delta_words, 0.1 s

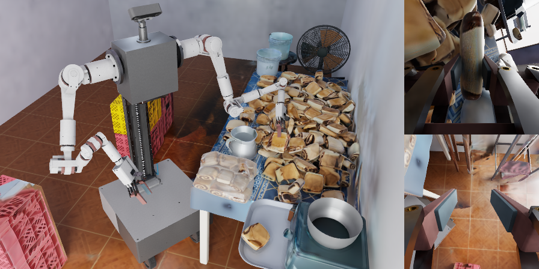R -233 1052 1076, 49 87 -12, -25 0 -97, 50. L 457 1179 1709, -9 60 -80, -53 -71 -47, 25. Base. Head 0 52. Camera 1324, 0 56 83, 100 0 0

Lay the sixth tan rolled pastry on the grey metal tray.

R right 0 tipaway 0 open 1 L right 2 up 33 near 9 tipright 1 close 4 B500500500 E500499
